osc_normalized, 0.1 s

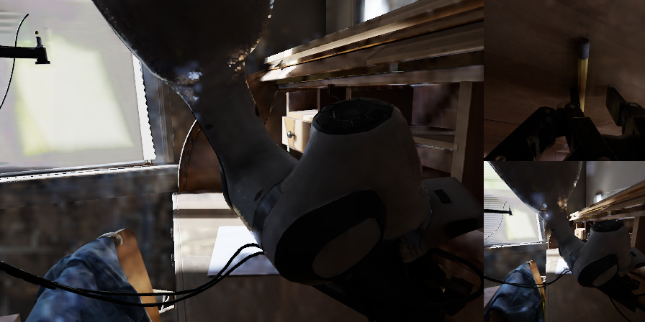R 734 81 14, 50 25 -83, -45 89 0, 30. Camera 408 -276 322, 20 96 -21, 98 -22 -5

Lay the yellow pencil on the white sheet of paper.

[0.000, 0.000, 0.000, 0.000, 0.000, 0.000, 0.27]
